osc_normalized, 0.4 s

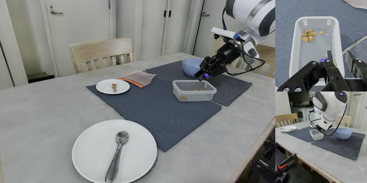R 500 -107 73, 38 60 -71, 83 -55 -2, 30. Camera 194 504 324, 66 -59 -47, -65 -76 5

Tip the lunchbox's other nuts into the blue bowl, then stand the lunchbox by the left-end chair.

[0.008, 0.010, -0.062, -0.001, 0.003, -0.003, 0.32]
